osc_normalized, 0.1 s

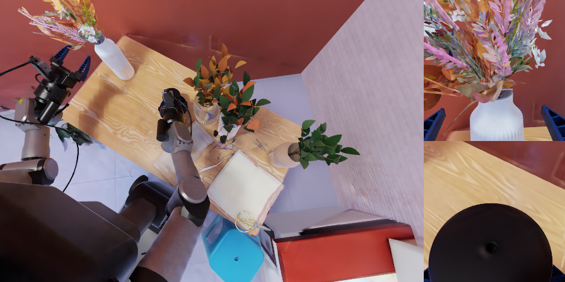R 526 133 68, 63 56 -53, 66 -75 -1, 74. L 456 490 257, 99 -5 12, -5 -100 0, 95. Camera 290 -219 850, 18 10 -98, 48 -88 0

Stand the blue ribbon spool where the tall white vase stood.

[0.005, 0.004, -0.009, 0.000, 0.000, 0.000, 0.34, 0.000, 0.000, 0.000, 0.000, 0.000, 0.000, -0.87]
